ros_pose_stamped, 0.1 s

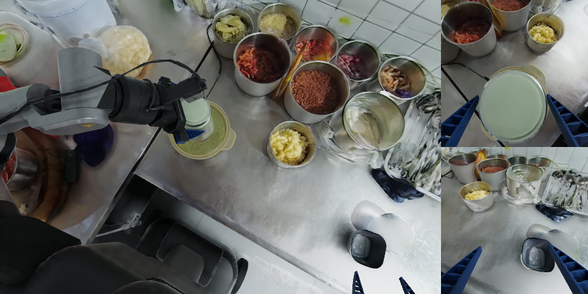R 248 -413 216, 76 30 -57, 38 -92 2, 101. L 385 173 255, 46 -41 -79, -68 -74 -1, 101. Camera 223 4 839, 20 11 -97, 49 -87 0
right_pose: {position: {x: 0.2484, y: -0.4126, z: 0.2164}, orientation: {x: -0.869, y: -0.175, z: -0.455, w: 0.082}}
right_gripper: {position: 0.1010}
left_pose: {position: {x: 0.3853, y: 0.1727, z: 0.2555}, orientation: {x: 0.881, y: -0.345, z: 0.303, w: 0.114}}
left_gripper: {position: 0.1010}

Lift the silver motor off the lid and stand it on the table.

left_pose: {position: {x: 0.3852, y: 0.1723, z: 0.2553}, orientation: {x: 0.881, y: -0.345, z: 0.304, w: 0.115}}
left_gripper: {position: 0.0976}
